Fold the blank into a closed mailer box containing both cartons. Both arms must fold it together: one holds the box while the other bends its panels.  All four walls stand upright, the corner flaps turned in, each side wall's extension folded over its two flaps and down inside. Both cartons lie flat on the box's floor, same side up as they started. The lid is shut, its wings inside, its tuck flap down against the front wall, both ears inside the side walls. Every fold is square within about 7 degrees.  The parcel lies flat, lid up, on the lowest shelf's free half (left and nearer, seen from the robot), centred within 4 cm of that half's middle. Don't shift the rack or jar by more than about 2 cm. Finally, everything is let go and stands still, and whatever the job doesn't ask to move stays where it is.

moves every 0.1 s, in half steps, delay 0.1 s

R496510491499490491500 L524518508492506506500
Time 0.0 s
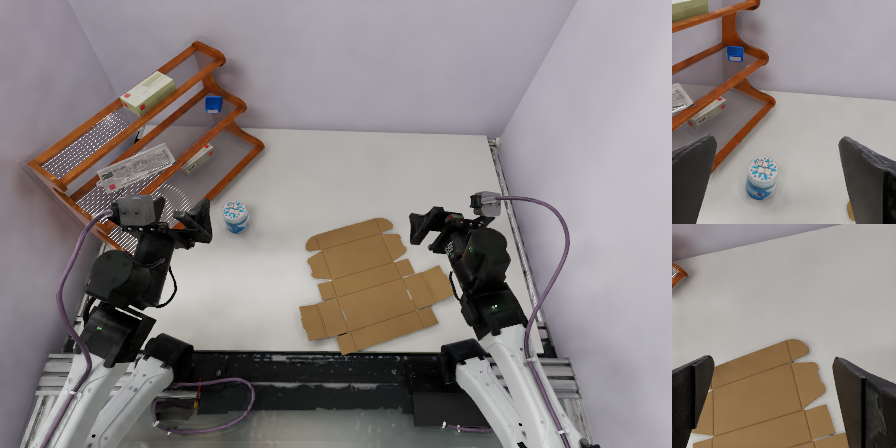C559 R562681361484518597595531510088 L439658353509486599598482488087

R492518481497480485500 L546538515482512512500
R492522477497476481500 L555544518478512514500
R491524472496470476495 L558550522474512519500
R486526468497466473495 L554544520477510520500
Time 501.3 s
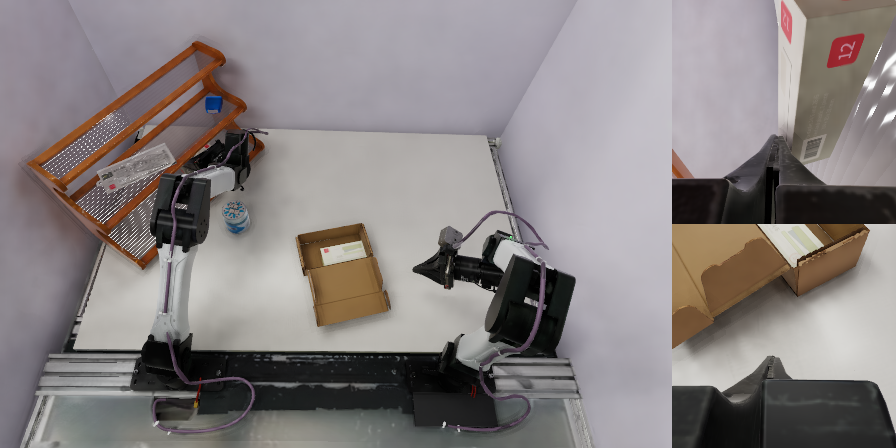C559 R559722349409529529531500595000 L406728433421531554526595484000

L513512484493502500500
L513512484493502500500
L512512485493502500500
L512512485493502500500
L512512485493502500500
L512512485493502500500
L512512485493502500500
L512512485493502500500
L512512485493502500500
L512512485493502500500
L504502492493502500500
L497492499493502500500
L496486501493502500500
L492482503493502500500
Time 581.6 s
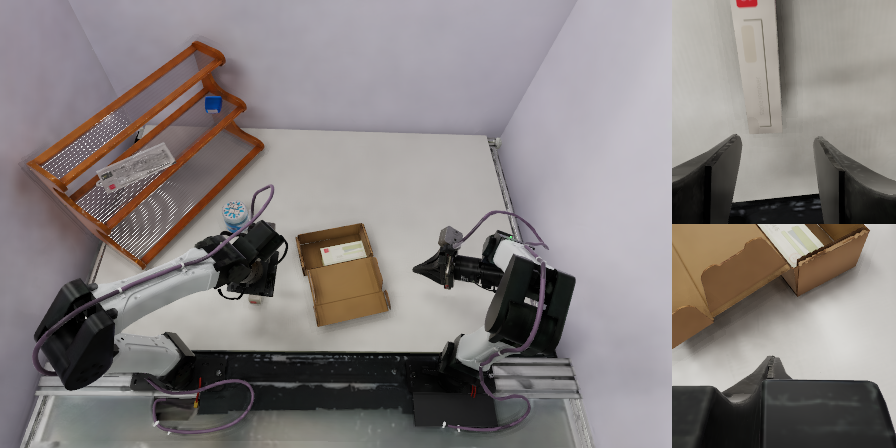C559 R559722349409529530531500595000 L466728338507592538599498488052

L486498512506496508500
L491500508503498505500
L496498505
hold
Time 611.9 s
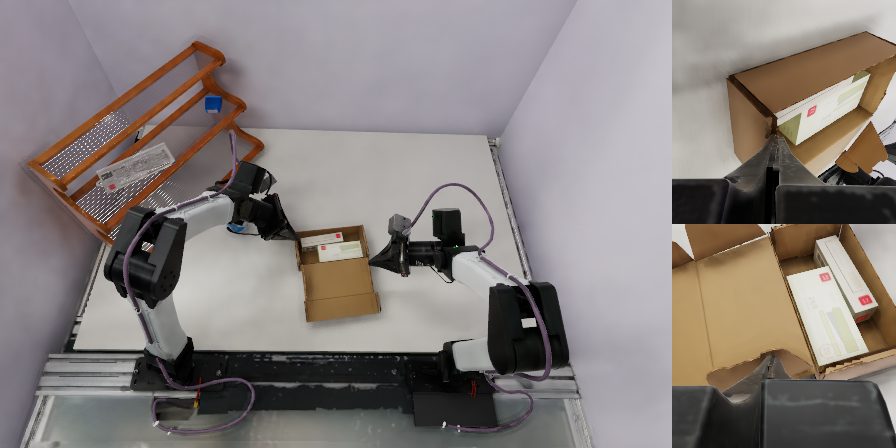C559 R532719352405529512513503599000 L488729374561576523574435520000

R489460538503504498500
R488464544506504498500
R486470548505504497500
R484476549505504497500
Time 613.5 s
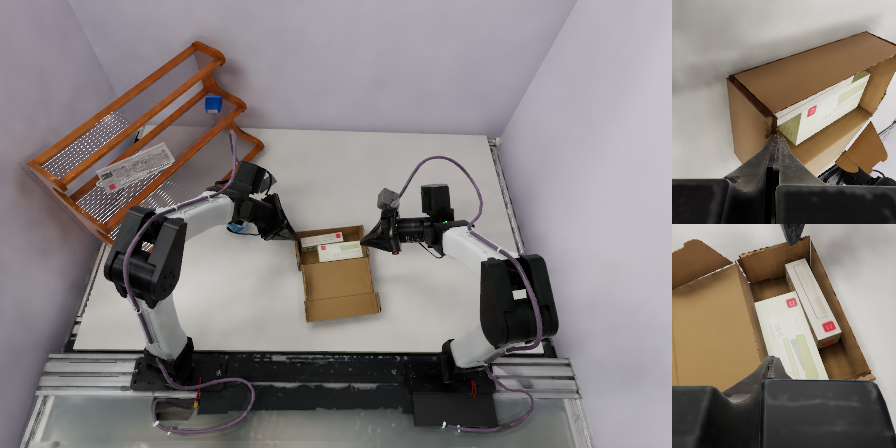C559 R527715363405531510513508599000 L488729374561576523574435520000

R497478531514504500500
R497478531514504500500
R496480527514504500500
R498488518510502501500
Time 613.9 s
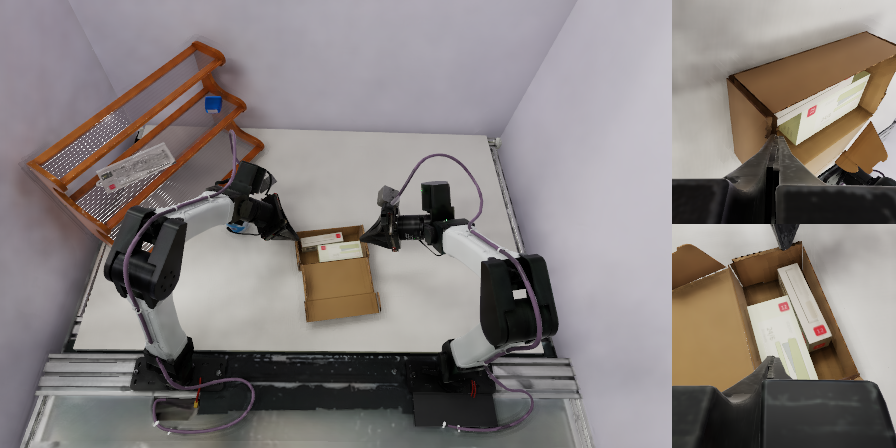C559 R527713366405530512514504599000 L488729374561576523574435520000

R498494508
hold
hold
hold
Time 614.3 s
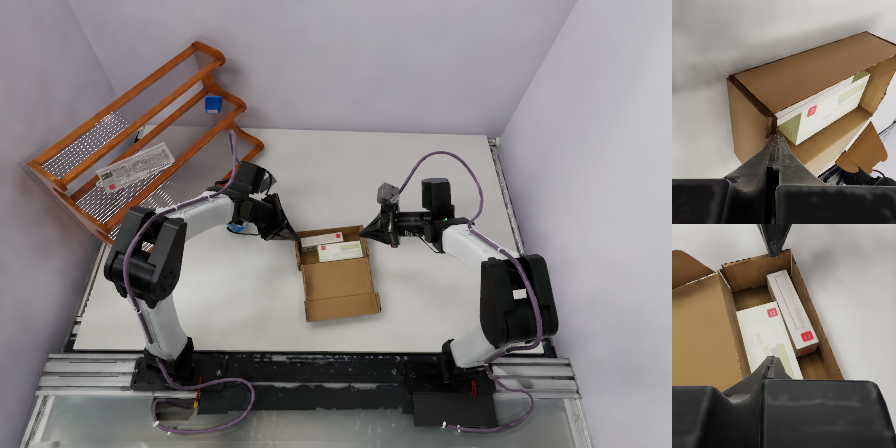C559 R526712367406530514515501599000 L488729374561576523574435520000

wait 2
R502496492492512491514 L500480500
R504492485483524485507 L500460500
R507488478477536477508 L509462503491514504500
R510484472473542474500 L522464512484526508500
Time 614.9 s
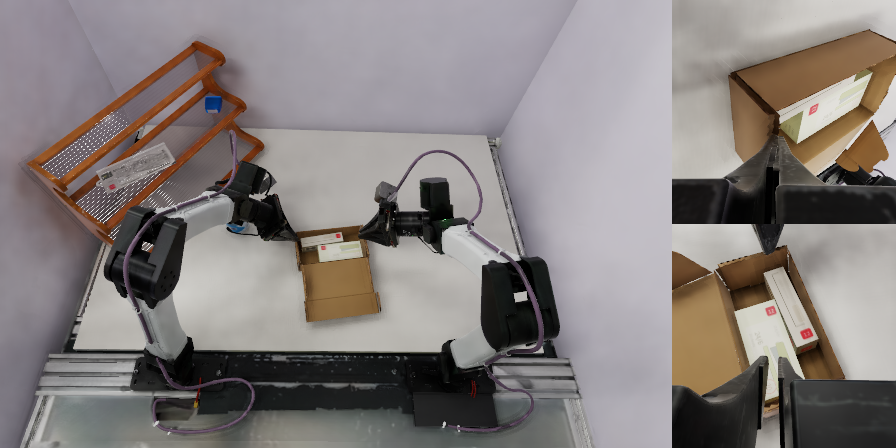C559 R526711367407533518520502598008 L487729374560577522574436521000

R516496470467546472505 L533474517478538510500
R521508470461548470500 L534496501467544512500
R523512473460552469507 L526514478466540510500
R524506475463552469500 L521514467471534507500
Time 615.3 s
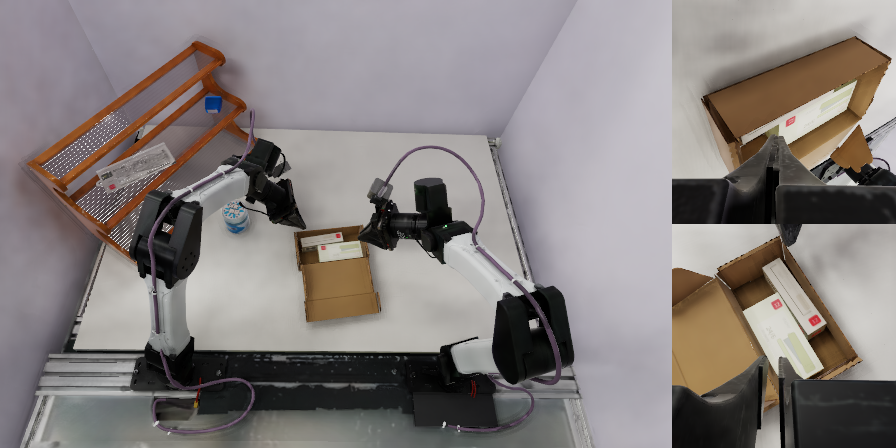C559 R525708363416546529538509592011 L493727381557582508580442516000

R525500476466552470507 L517514465479522502500
R528500477466552470500 L521514474489516498500
R529506476466554467506 L519504485494510494500
R531510475466554467500 L513496494498508494500
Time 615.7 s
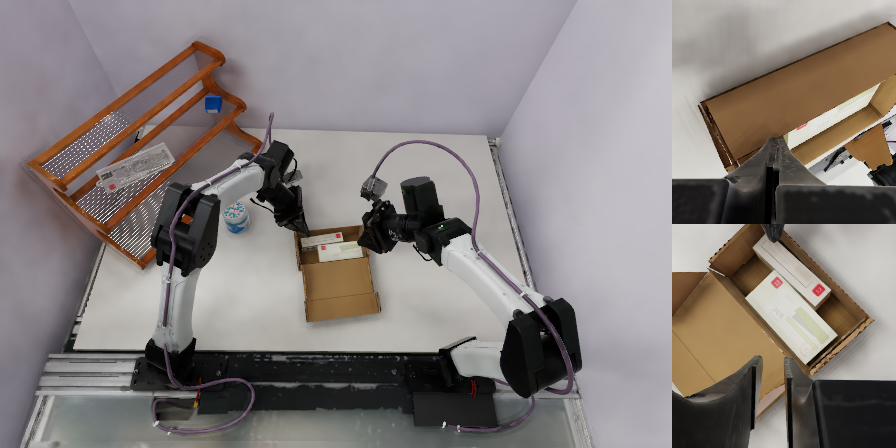C559 R526706360431561538557515581019 L495732378554584495584447514000

R533514473466554467506 L509490499498506494500
R536516474469554468500 L506488501501504494500
R536522474468554466506 L506488501501504494500
R536528474468552466500 L506488501501504494500
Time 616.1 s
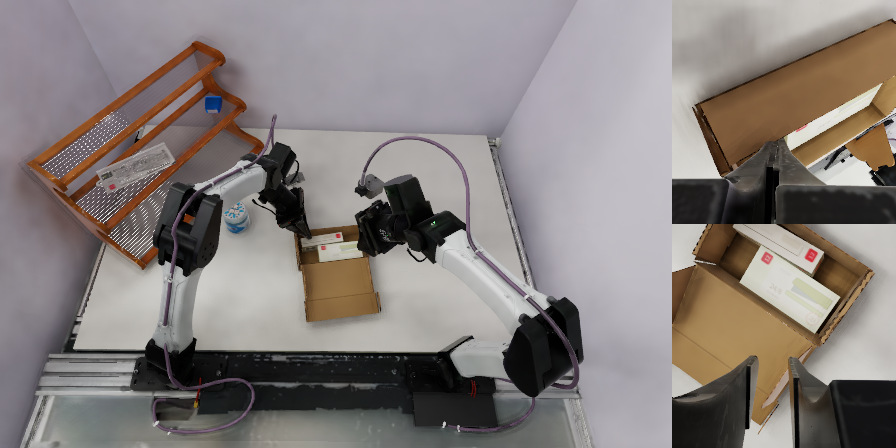C559 R527705357448575542575516564025 L496733377554584494584447514000

R536530474467552464506 L506488501501504494500
R536528474468552466500 L506488501499504496500
R536524474471550467507 L504492499
R536522474472548468500 L501496497
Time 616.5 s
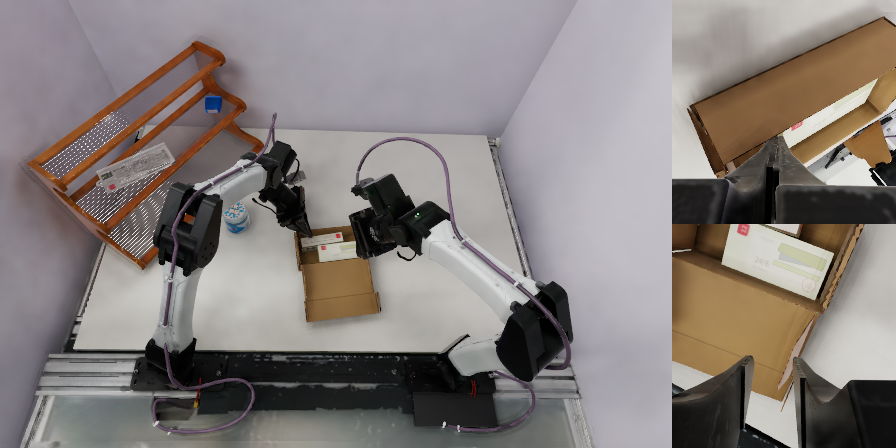C559 R527708354467586538588514545031 L497731378555583494583446512000

R535518477477540472500 L498500494
R534516475478538471500 L498500497
R533516473478538471500 L498502497
R529514476481532474500
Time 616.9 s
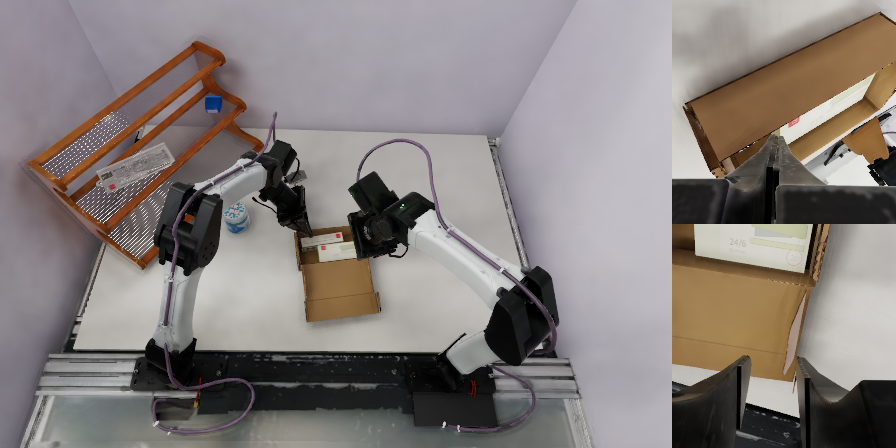C559 R529710352483593533596508527035 L497731377556583492583445512000

R530512480486524478500
R531508485492516484500
R526504488496510486500
R521502491498506489500
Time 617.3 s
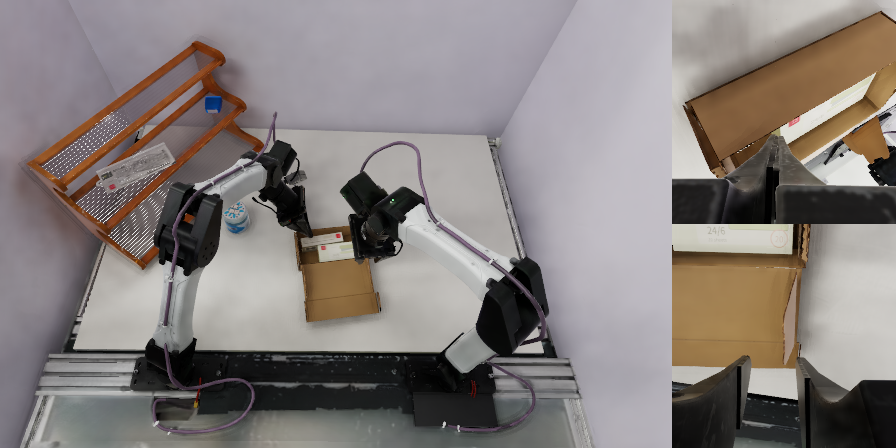C559 R530711350492596528599503517035 L497731377556583492583445512000

R520502494499504491500
R516502494499502491500
R512502497
R508500497
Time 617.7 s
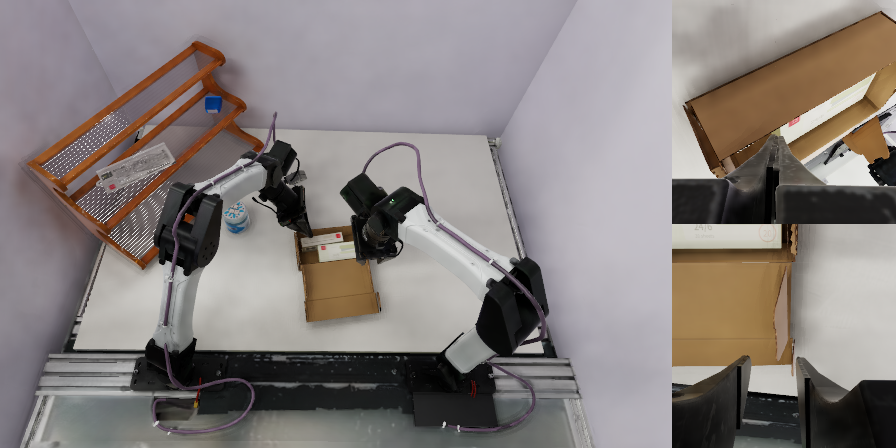C559 R532711350496596528599500515035 L497731377556583492583445512000

hold
hold
hold
hold
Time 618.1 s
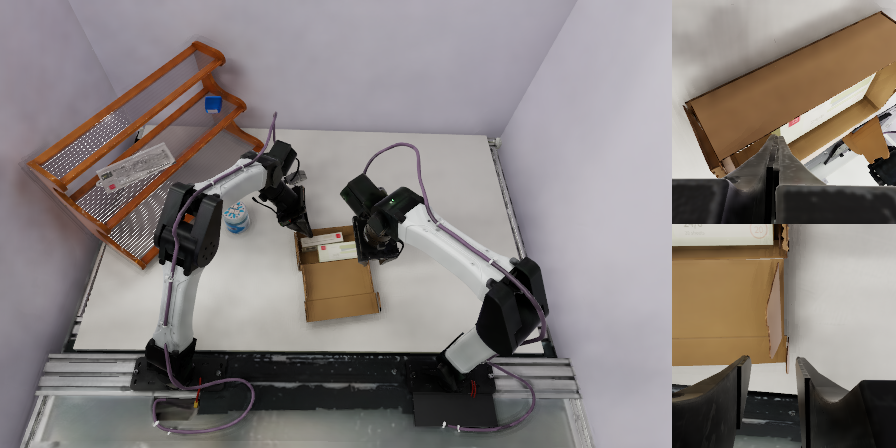C559 R533711349498596527599498514035 L497731377556583492583445512000

R497520502 L498506494
R498540504 L498508487
R498556504 L498512489
R499566503 L501508497
R499558506 L504500507508500497500
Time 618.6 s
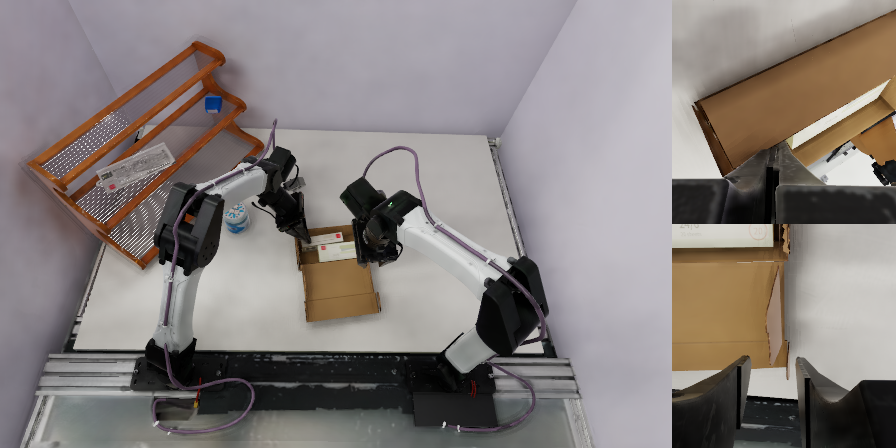C559 R533715349498596527599498515035 L496734374555583489583446514000

R497550509 L504502509508500497500
R497542509 L501504509509498499500
R498538508 L499506510508498502500
R499536506 L498508508507498503500
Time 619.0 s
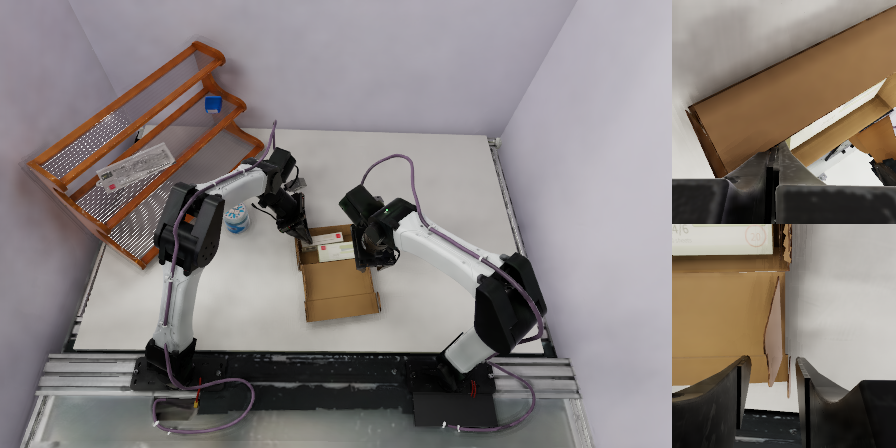C559 R533720349498596527599498515035 L497734374557581489582444513000

R501536504 L497510509508498504500
R502536503 L497514509508498504500
R504532502 L497514509506498506500
R504526502 L495514511506498506500
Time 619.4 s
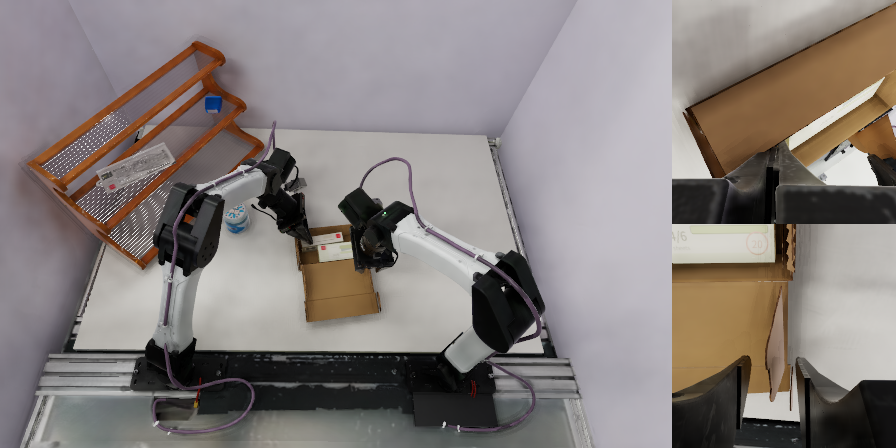C559 R532723350497596528599499515035 L497734374558581490581443513000

R506520501498500501494 L495512511506498506500
R507518500498500501494 L495512511506498506500
R508518497498500501486 L495512511506498506500
R507518496498498501490 L494514509506498506500
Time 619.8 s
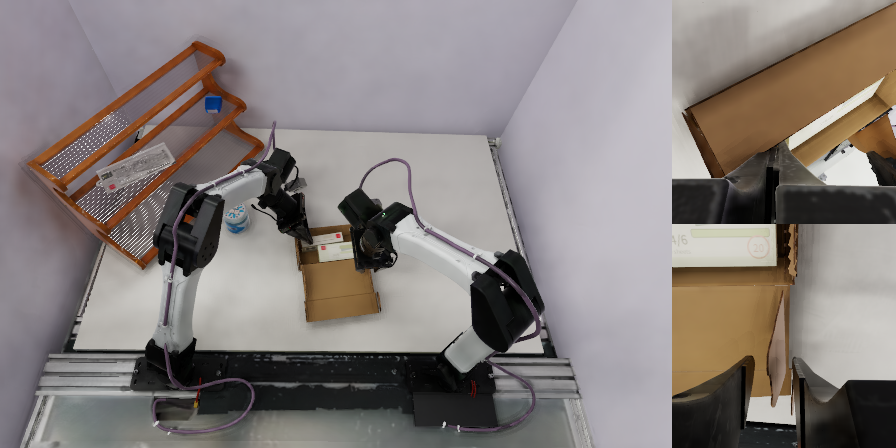C559 R532724350497596528599499515029 L497734374558581490581443513000

R505514497498498501483 L495512511506498506500
R504506502498498501489 L494512509506498506500
R501500504499498503483 L494512509504498507500
R504500502499498503490 L494512509504498507500
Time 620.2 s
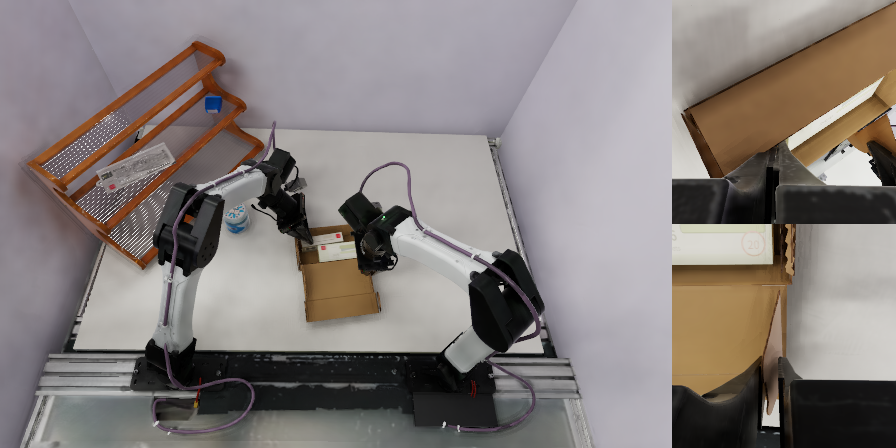C559 R532726350497596528599499515007 L497734374559580490581443513000

L496510508504498507500
L496512508504498507500
L496510508504498507500
L496510508504498507500
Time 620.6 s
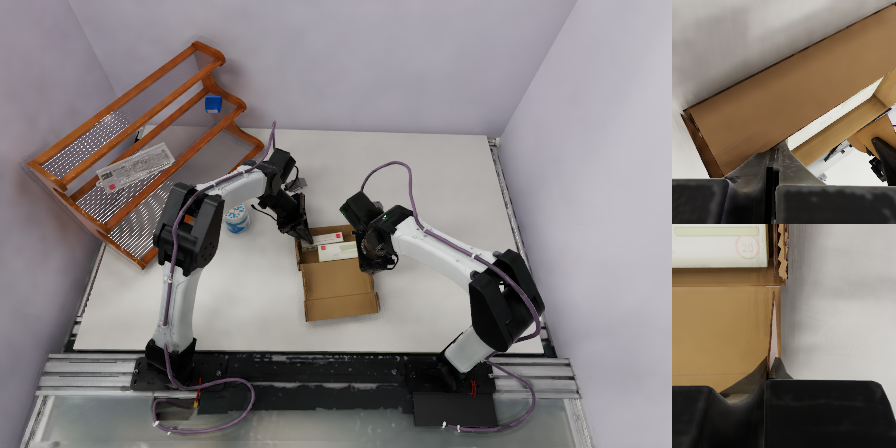C559 R533726350498596528599498515001 L497734374559580490581443513000

L496510508504498507500
L496510508504498507500
L496510508504498507500
L496510508504498507500
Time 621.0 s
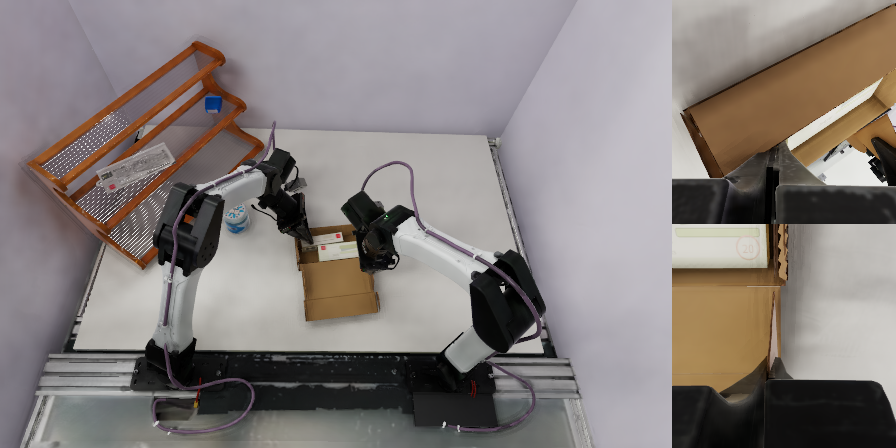C559 R533726350497596528599499515001 L497734374559580490581443513000

L496510508506500506500
L496510508506500506500
L496510508506500506500
L496510508504500507500
L496510508504500507500
L496510508506500506500
L496510508506500506500
R499500498499500498514 L494502506504500507500
R499500498499500498513 L494492506504500507500
R499498498500500500524 L496484505506500506500
R501498502501504497514 L495474503504500507500
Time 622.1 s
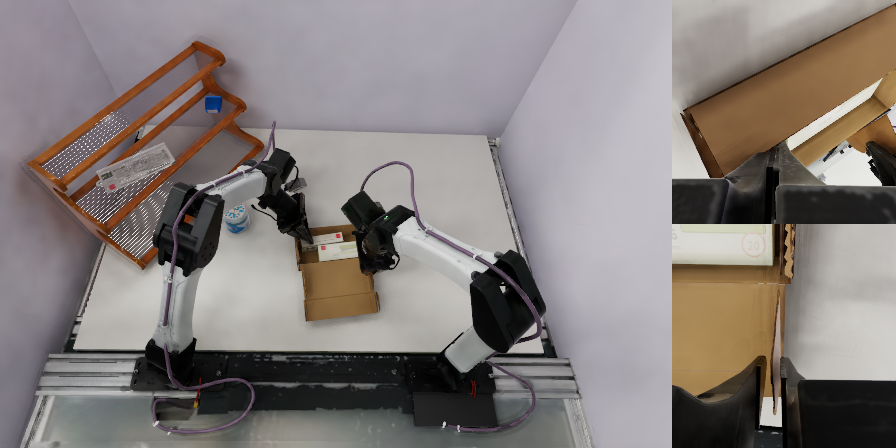C559 R533726350495596527599501517015 L497734374559580490581443513000

R502498503501504497510 L507476496504500507500
R502498503 L519476490
R504472502 L531476482
R504448502 L541476475
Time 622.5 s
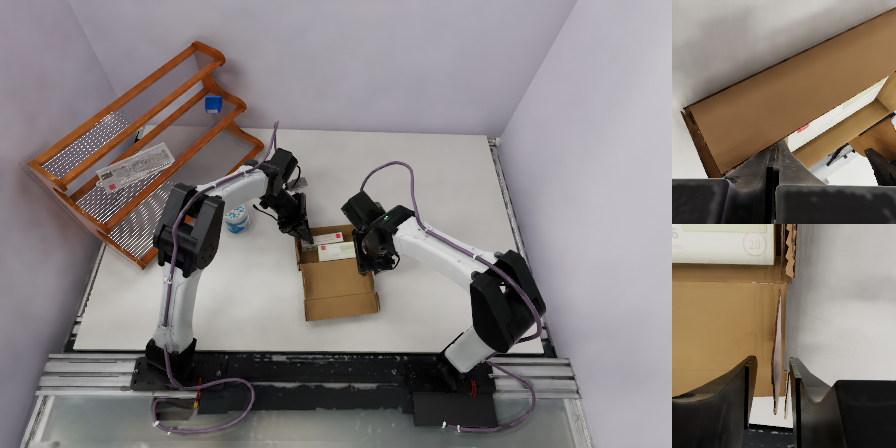C559 R533726350495596526599501517026 L498734374555583492583446512000

R503422501 L537478476
R501408502 L524478479
R522430500500506514494 L512478482494498494500
R542456498497510528494 L507478486494498494500
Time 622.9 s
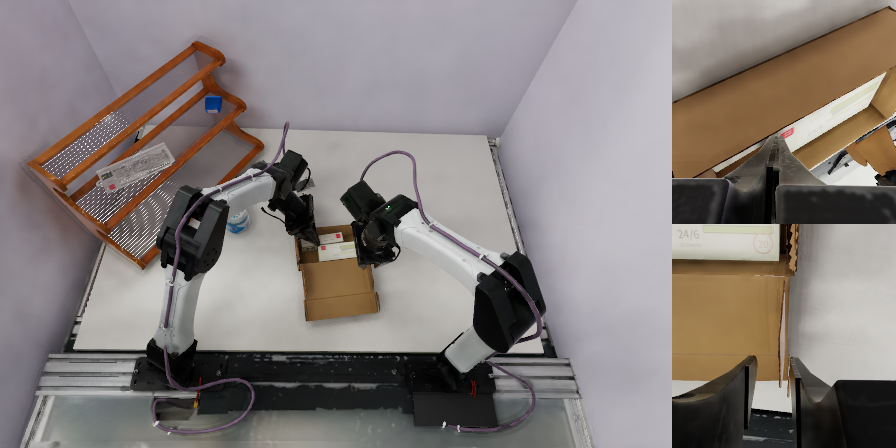C559 R532718351494596527599501517026 L502734373554584494584447510000

R555476497493510543489 L506478487494500494500
R558490500493508550493 L506478487494500494500
R535498503494502557491 L506478487494502494500
R518504505497498560495 L506478487494502494500
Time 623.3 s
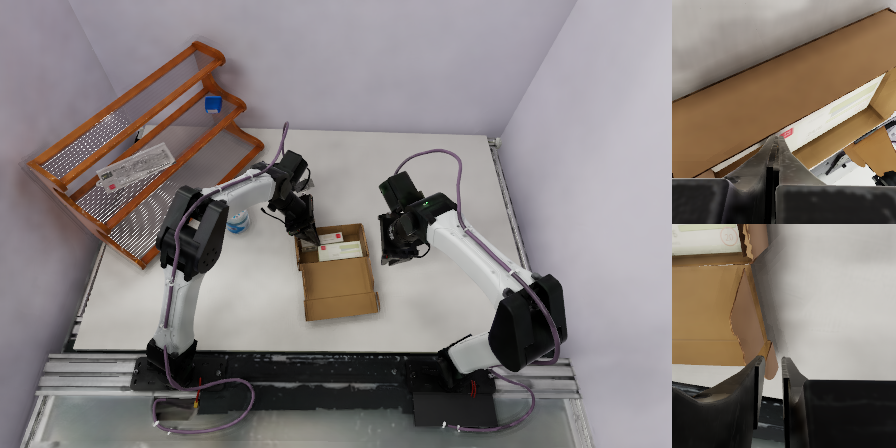C559 R543714351481595525598518505014 L502734373554584495584447511000

R503508508499496563500 L506478487497502495500
R496512508503496565500 L505480489497502495500
R489514509504498567500 L506480494498502494500
R488514511506498568500 L506484498500500493500
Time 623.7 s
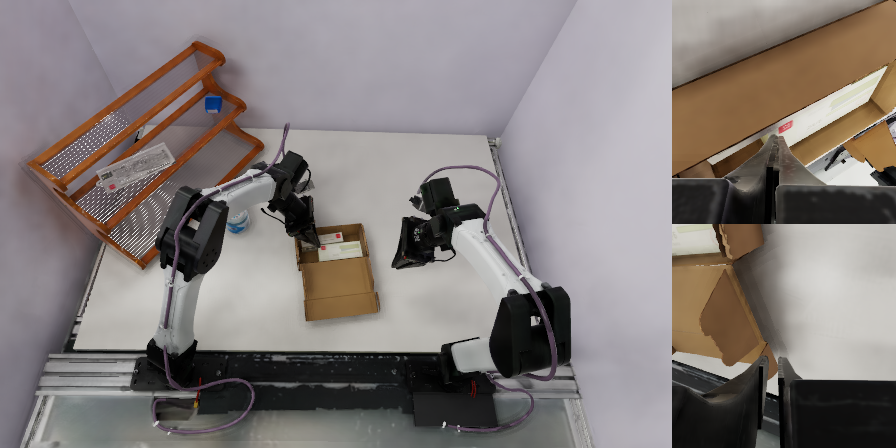C559 R548719351459589522590543497010 L502733371554584493584447512000

R486510514508498567500 L504498502
R487512516508498567500 L502510503
R488516515506500568500 L501522504
R490516514506500568500 L500528507
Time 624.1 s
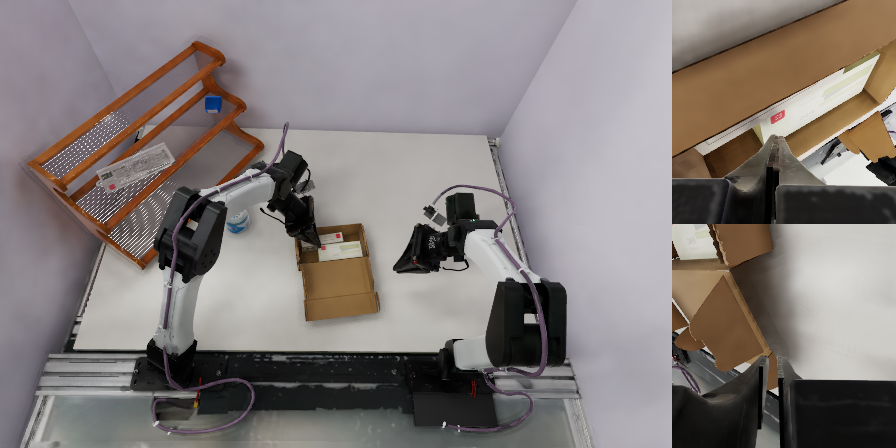C559 R550724351437575523575566491010 L502732370556583491583446512000

R484516513509500564490 L502530511
R481514515512500562490 L503532512
R473512513514500553500 L503528512
R471508514514500546500 L502526511
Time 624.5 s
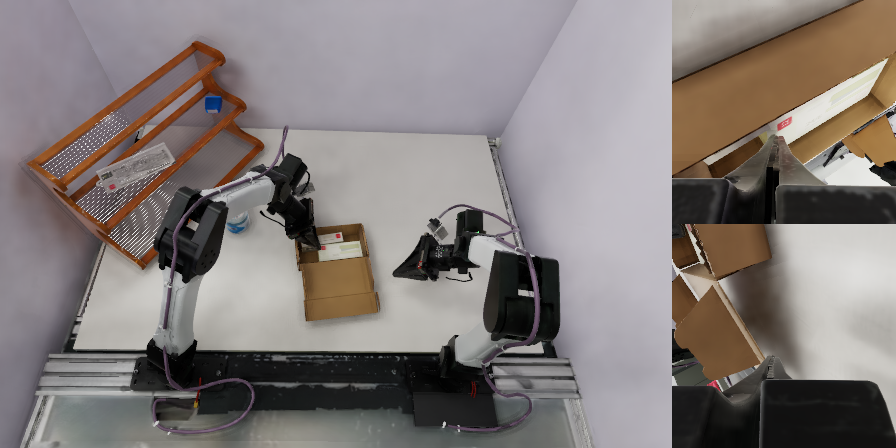C559 R549732351421557524555582486000 L502734370556582492583445512000

R471500517513500537500 L501524509
R473496518511502531500 L500524507
R477494515509500528500 L500524507
R479494509507500524500 L500522507
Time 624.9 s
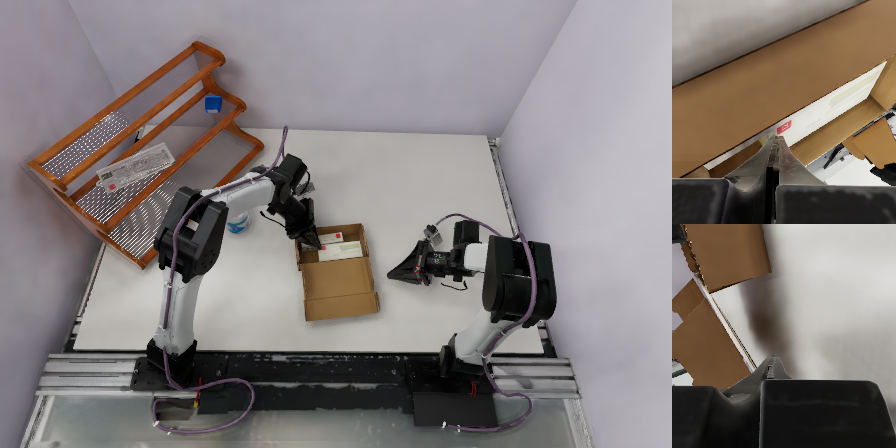C559 R547736353415546527544589487000 L503734370557582493582444511000

R478494507505498523500 L500522507
R478494503503498522500 L499522503
R477494501503498522500 L497520499
R480490499503498519500 L496516501
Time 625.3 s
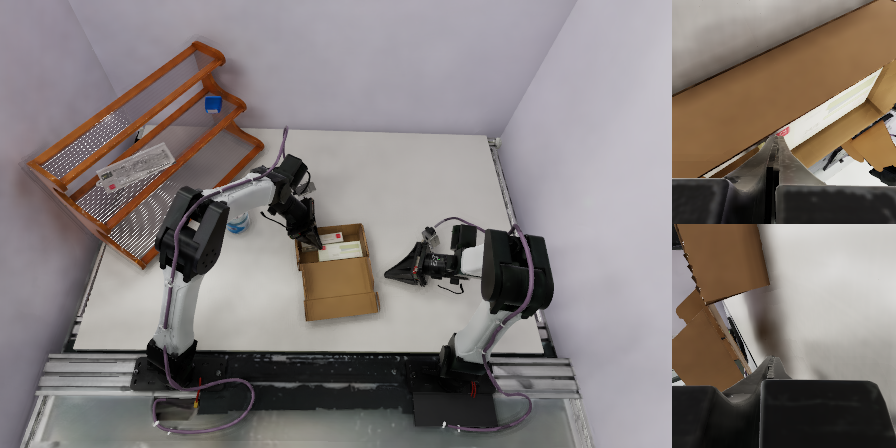C559 R545738354413541529538591486000 L503735371558581493582443511000

R484486498504496517500 L496516501
R487482499504494514500 L494516499499500506500
R489482498503494512500 L494516499500500507500
R489484495502494511500 L493516500500500507500
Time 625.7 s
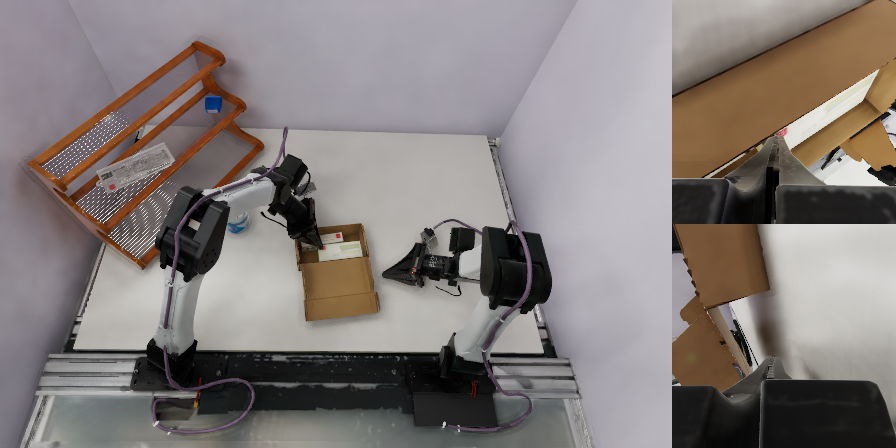C559 R544738354413538531535593487000 L504735371559581493581442511000

R489484495502494511500 L491516501500500507500
R489486495501494509500 L492514503500500507500
R493490497500496507500 L491516501500500507500
R496496498 L491514501500500507500
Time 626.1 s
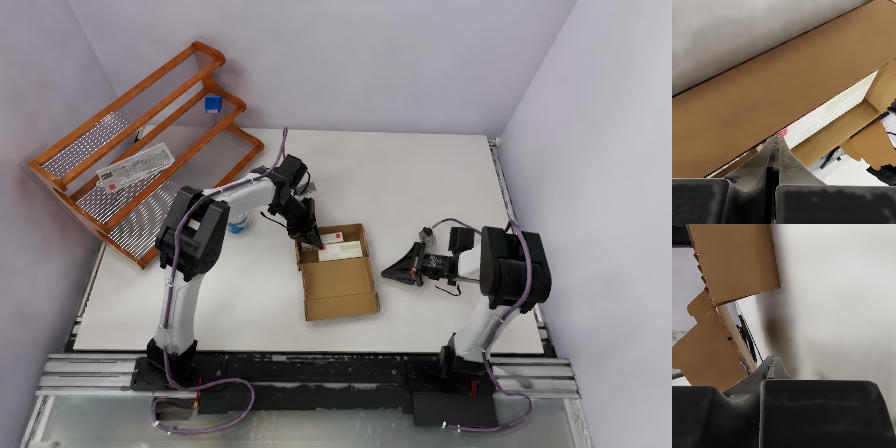C559 R543737354411534529532594488000 L504735371559580492581442512000

L491514501500500507500
L491514501500500507500
L491516501501500509500
L491516501501500509500
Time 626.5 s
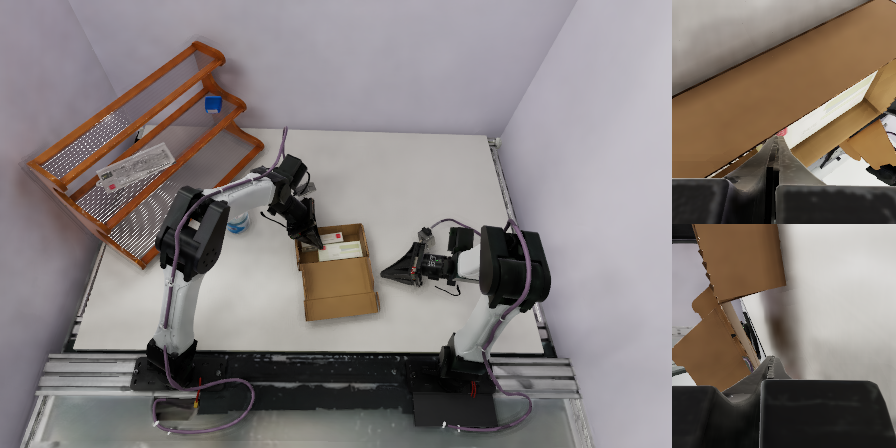C559 R543736354410533529530594488000 L504735371559580492581442512000

L491516501501500509500
R487504499 L491514501501500509500
R474508498 L491514501500500507500
R460510493 L491514501500500507500
R456510495 L491514501500500507500
R456508503501506494500 L491514501501500509500
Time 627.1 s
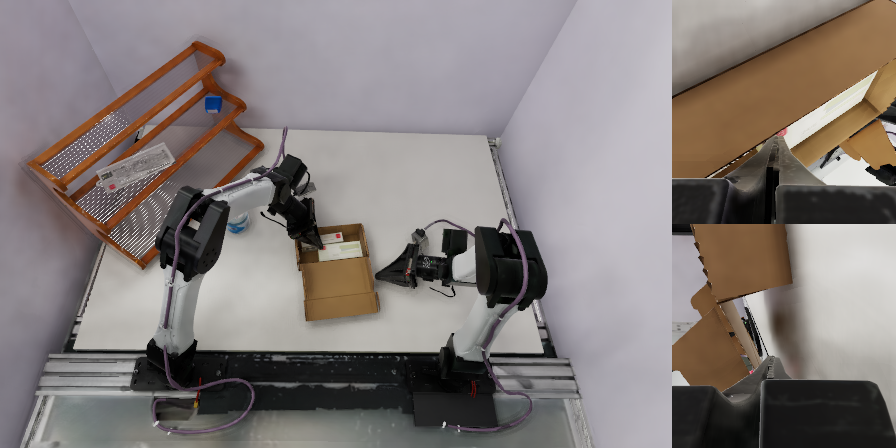C559 R538737352409531526529595488000 L504735371559580492581442512000

R459504510504508495500 L491516501501500509500
R460504512504510495500 L491514501501500509500
R460506512504512495500 L491514501500500507500
R474506515504512495500 L491514501500500507500
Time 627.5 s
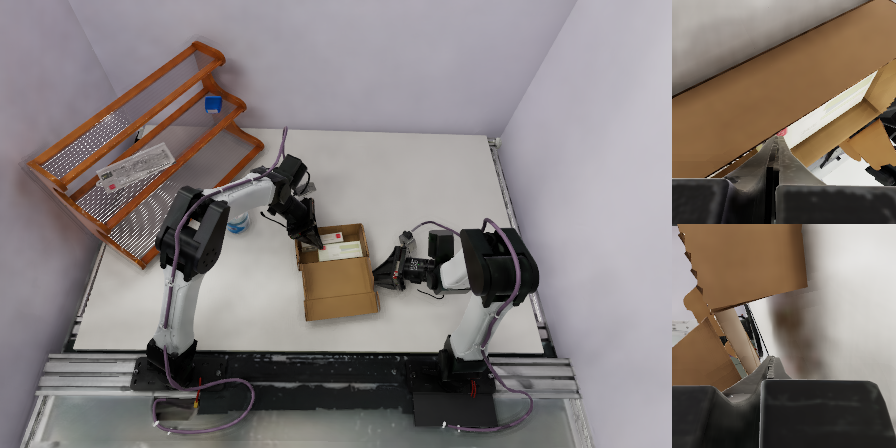C559 R531737350408532524530595489000 L504735371559580492580442512000

R488502518504512495500 L491514501500500507500
R499490513502512496500 L491514501501500509500
R504482502502510496500 L491514501501500509500
R503474493504508495500 L491514501501500509500
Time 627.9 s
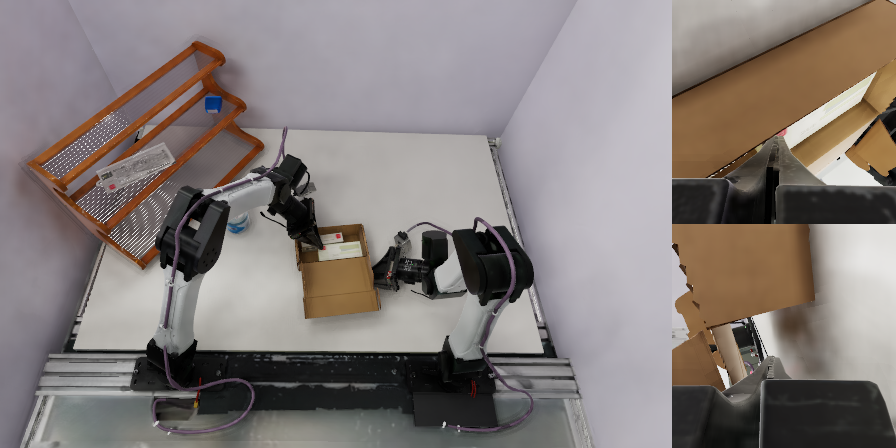C559 R528737350409532526530595487000 L504735371559580492580442512000

R502466489505506497500 L491514501501500509500
R499466488501508494500 L491514501501500509500
R499468488496512493500 L491514501501500509500
R499468488493514493500 L491514501501500509500
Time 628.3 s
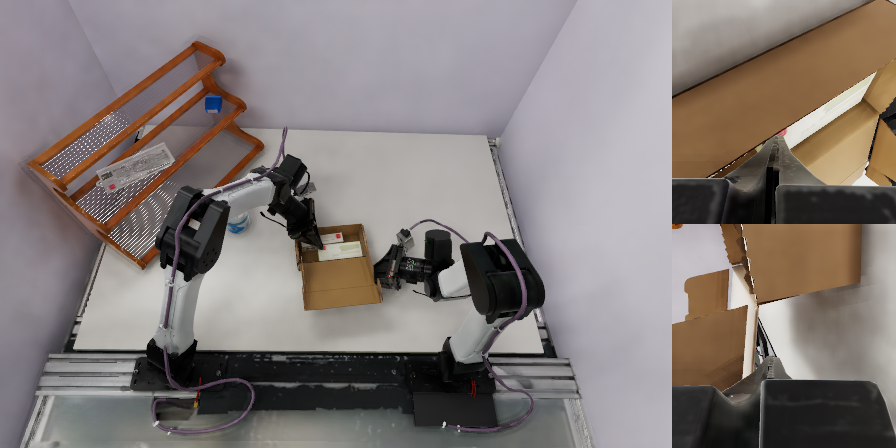C559 R528731349409531528530595491000 L504735371559580492580442512000

R501468490493516493500 L491514501501500509500
R501470497493518493500 L491514501501500509500
R501472504493522493500 L491514501501500509500
R501472512491524494500 L491514501501500509500
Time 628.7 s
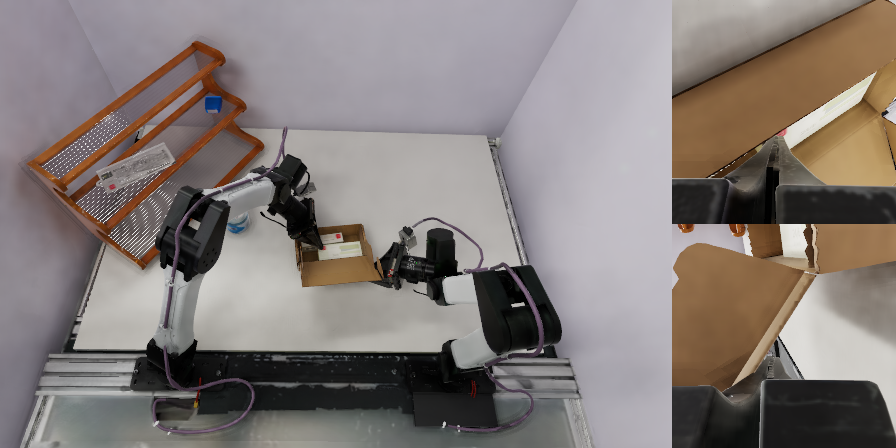C559 R527724347410531532530595491000 L504735371559580492580442512000

R503472515491526494500 L491514501501500509500
R503476522491528494500 L491514501501500509500
R504478531494528494500 L491514501501500509500
R502478539496528493500 L491514501501500509500
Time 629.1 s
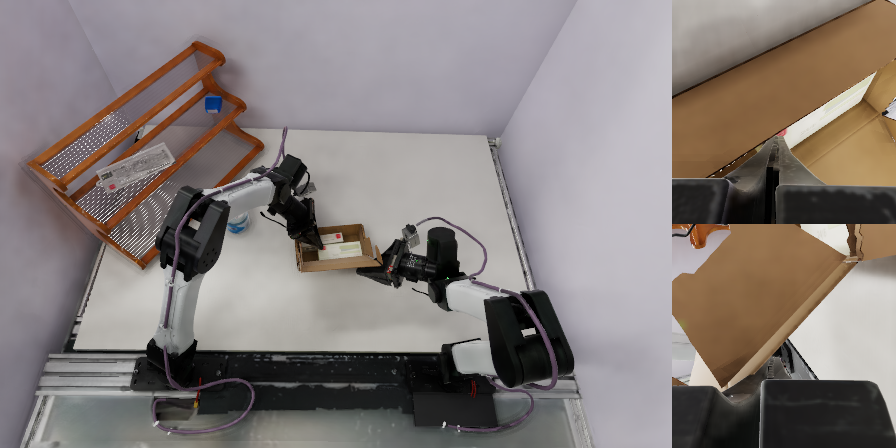C559 R526718348413533537529595486000 L504735371559580492580442512000

R502474547497528495500 L491514501501500509500
R503474544501524494500 L491514501501500509500
R505476537505518497500 L491514501501500509500
R507482529505514497500 L491514501501500509500
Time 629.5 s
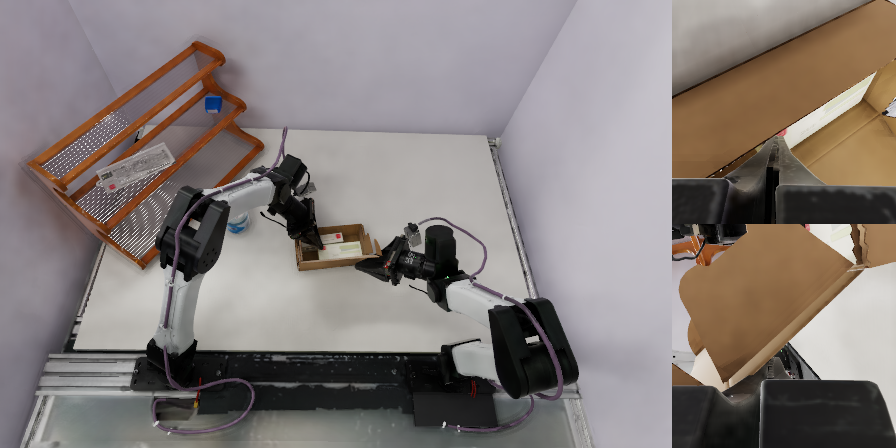C559 R525717350417535543529594480000 L504735371559580492580442512000

R507486524505512497500 L491514501501500509500
R507486524505512497500 L491514501501500509500
R505484523508510497500 L491514501501500509500
R504486521508508497500 L491514501501500509500
